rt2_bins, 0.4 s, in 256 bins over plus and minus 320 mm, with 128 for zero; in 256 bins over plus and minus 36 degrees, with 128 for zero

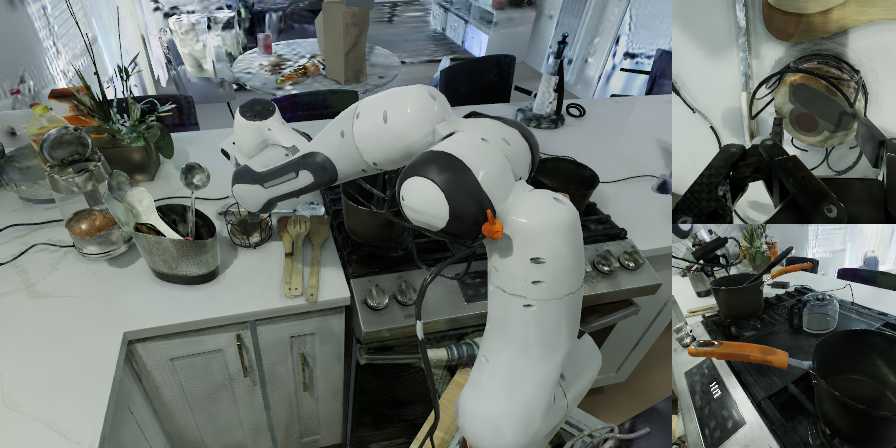R 708 -111 110, 35 -16 -92, -61 71 -36, 57. Camera 8 440 758, 49 -61 -63, -78 -62 0

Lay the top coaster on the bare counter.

0 124 133 128 112 126 154 81
